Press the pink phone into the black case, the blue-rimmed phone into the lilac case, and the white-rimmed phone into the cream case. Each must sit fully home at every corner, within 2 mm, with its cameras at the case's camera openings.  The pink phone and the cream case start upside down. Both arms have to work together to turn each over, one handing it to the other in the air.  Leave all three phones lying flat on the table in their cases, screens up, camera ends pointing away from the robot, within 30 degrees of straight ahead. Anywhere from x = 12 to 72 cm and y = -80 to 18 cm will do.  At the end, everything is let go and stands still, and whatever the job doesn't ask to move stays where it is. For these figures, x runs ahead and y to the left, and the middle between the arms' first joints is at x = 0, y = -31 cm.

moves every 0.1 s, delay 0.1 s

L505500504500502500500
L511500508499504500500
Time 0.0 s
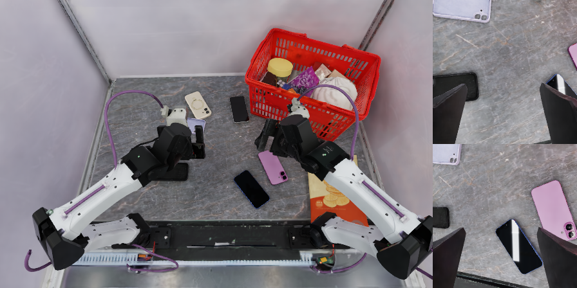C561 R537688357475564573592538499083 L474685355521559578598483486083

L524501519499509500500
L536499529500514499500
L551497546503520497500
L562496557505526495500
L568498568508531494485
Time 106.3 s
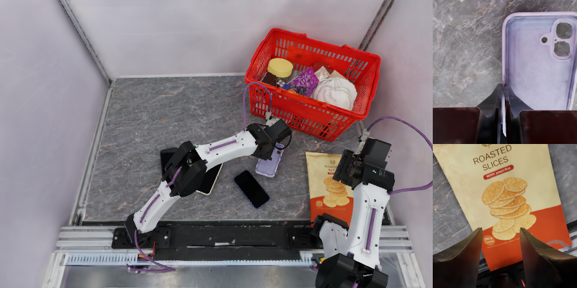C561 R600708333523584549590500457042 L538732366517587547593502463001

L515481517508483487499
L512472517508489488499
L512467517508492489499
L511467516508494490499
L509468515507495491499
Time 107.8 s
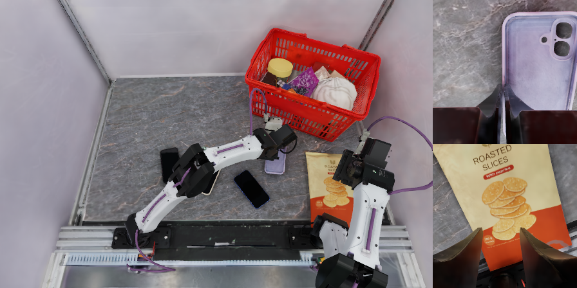C561 R600708333523584549590500457042 L543736370514583554598496480001

L496508500
L496507500
L496507500499500502529
L496507500499500502529
L497507500499500502525
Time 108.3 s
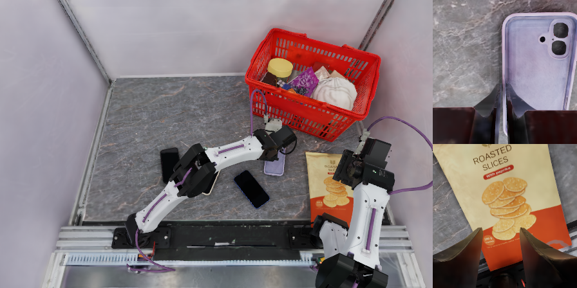C561 R600708333523584549590500457042 L543737369514583553598497480027

L497506499
L497506499
L498504499
L498501499
hold
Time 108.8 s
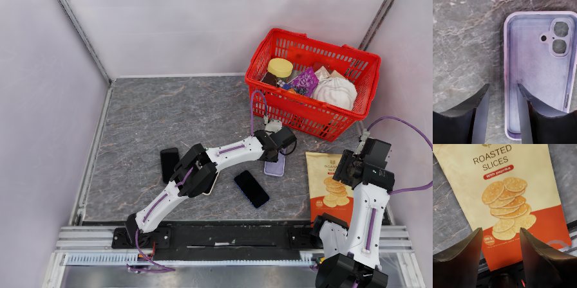C561 R600709333523584549590500457042 L542739369513584553598498480029

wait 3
L499498499
L500496500500500500500
L501488500501500498500
L502480501502500496500
R496500505500497500500 L504464502503500494500
R492501509500495500500 L505449503505500491500
R481503520500489500500 L501432508506500488514
R472505529501484500500 L496416512508499486514
R457507539502478500500 L480412519507498487525
R447509544503476500500 L465419526506497490516
R435510542504474500514 L443437533503496495525
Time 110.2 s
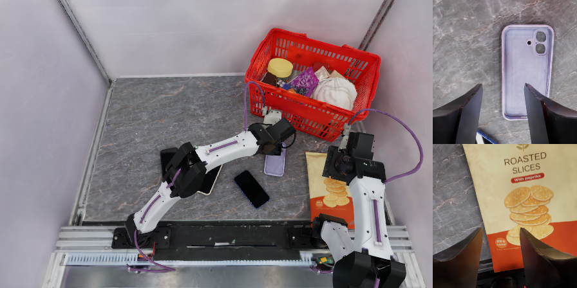C561 R587712341509586550598501482042 L540719373520579559598489482056

R427511538505474501514 L428453535501496499515
R422511529506475501524 L417464529499497502521
R419511521507476502515 L415466524498498502512
R418510510507477503523 L415465516498499501508
R417511503507477503514 L415465511499499500500
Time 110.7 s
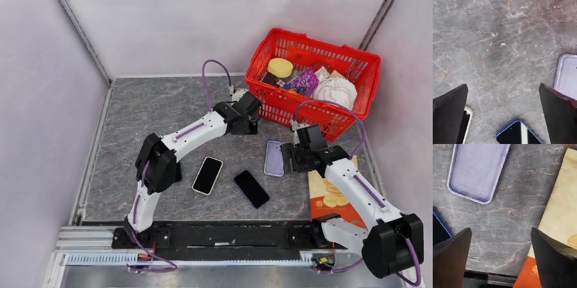C561 R560718348489587548598502519071 L512711385511580559599492492081

R421512493506479503510 L413469502499499501500
R423514486505480503500 L413473497498499501500
R436516483504484502500 L414477489498499501500
R447517483502487501500 L415480484498500501500
R465517488501492499500 L415486475498500501500
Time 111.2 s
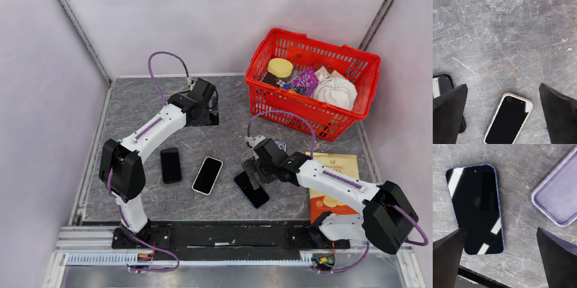C561 R531726341473587541586502551082 L477704388503582557600496502081

R476516492500496499500 L418488470498500501500
R487511497501499499500 L422493462498499500500
R492508501501501499500 L425497458498499500500
R495503502 L430504450498499500500
R496501503 L435508445498499500500
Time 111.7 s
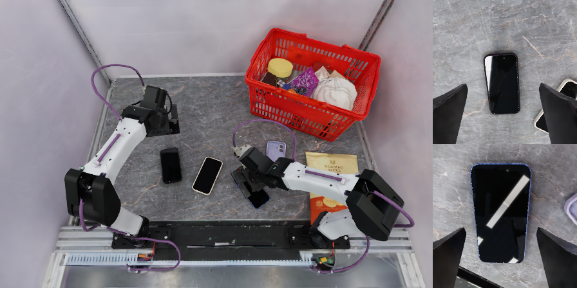C561 R524732337473589537582502557082 L442703376494584553599499512081

R496499503503501500500 L443514441498500499500
R496498503503501501500 L450517439498500499500
R496498503503501501500 L463519445499501499500
R496498502 L474519451499502499500
R497498502 L487515466500504498500
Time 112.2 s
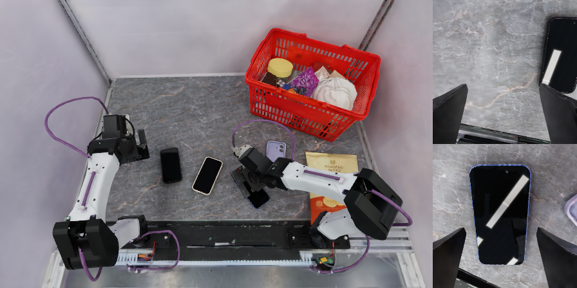C561 R524732337473589537583501556082 L418709353487586549597502523081

R498499501 L494512476500504498500
L501506488501505497500
L504503494501505497500
L505500499502505497500
L505500500502504497500
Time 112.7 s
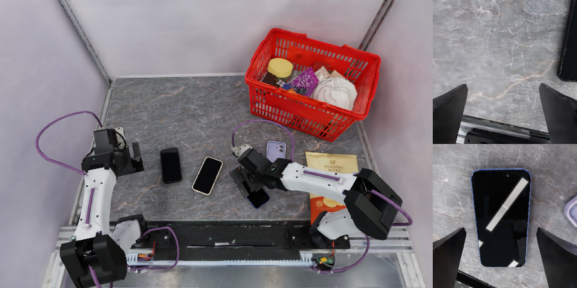C561 R523732338473588539583500556082 L414713345487587548597502523081

L505500499501503498500
L505500499501503498500
L504499500501503498500
L504499500501502498500
L502500500
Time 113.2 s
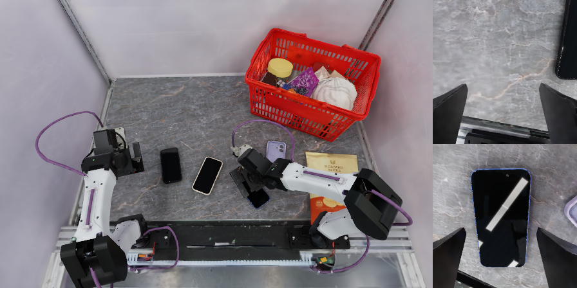C561 R524732338473588539583500556082 L415713345489586549598501520081

hold
hold
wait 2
R501508497498499497500
R501516495496499495500
R503520494494499493500
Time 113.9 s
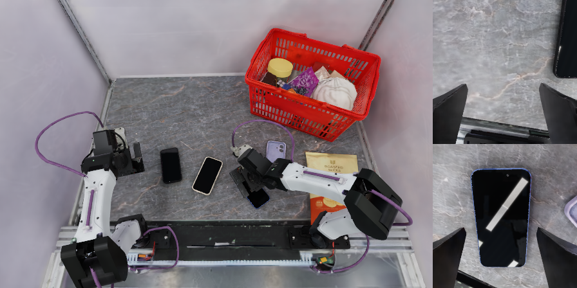C561 R523733338474588539583500556082 L416713345491586550598500519081

R504521495494499493500
R505518496495500494500
R504515497496500495500
R503511498497500496500
R502507499498500497500
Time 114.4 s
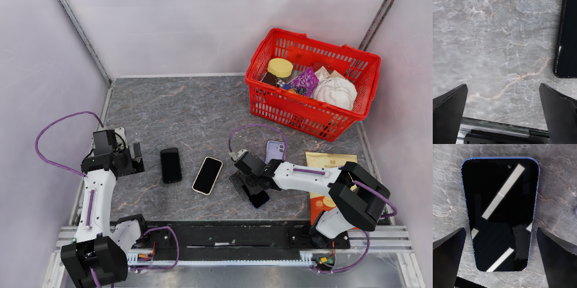C561 R525740335481593533582497557082 L416713345491586550598500519081

R500503500
hold
hold
hold
R500502500499500499478
R500502500499500499478
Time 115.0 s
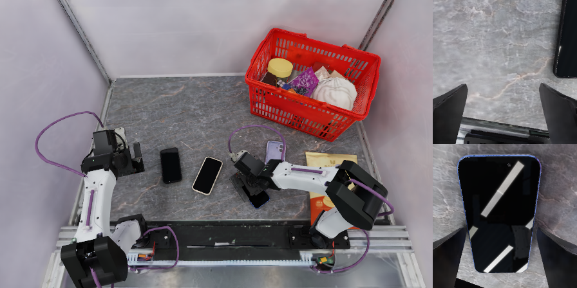C561 R525740335482593532582497557080 L416713345491586550598500519081

R500502500499500499483
R500501500499500499490
R500501500499500499489
R501501500499500499489
hold
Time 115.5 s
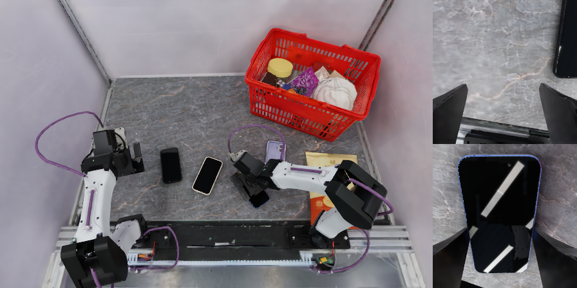C561 R525740335482593532582497557071 L416713345491586550598500519081

R502501499
R502501499
R502501499
R502501499
R502501499
R502501499
R501501498
R501501498
R501501498
R502501499
R502501499
R501501498
R498492500502500503490
R496482502504500506490
R492465506509500512490
R487448510513500517490
R484451512513500517490
R484462513511500514490
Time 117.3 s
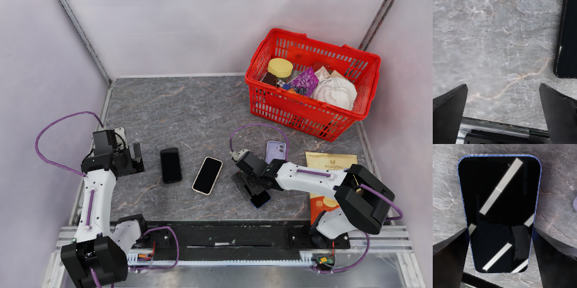C561 R525735335477591535582499557071 L415713345490586549598500520081

R488479510507500509490
R490486509505500506490
R490486510506501507490
R489486510506501507490
R490481513507503508490
R491477516507504508490
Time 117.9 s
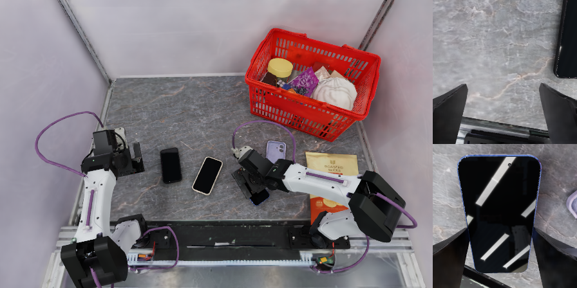C561 R524731336473589538582501557071 L415713345490586549598500520081

R500474531504516506490
R509473546501526504490
R525479562495541499490
R539490568490549494490
R552505560486550491490
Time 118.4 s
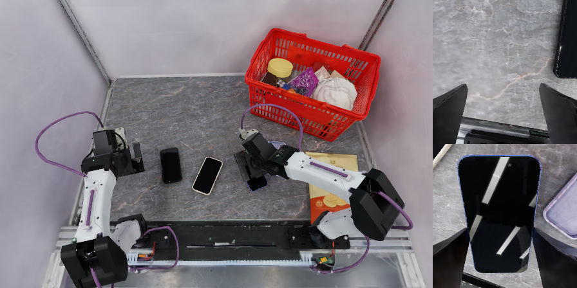C561 R526723350478587545593506536071 L415713345490586549598500520081

R559512550486549490490
R553519529489537492490
R543522515492527494490
R528520503496515496490
R517517498498508497490
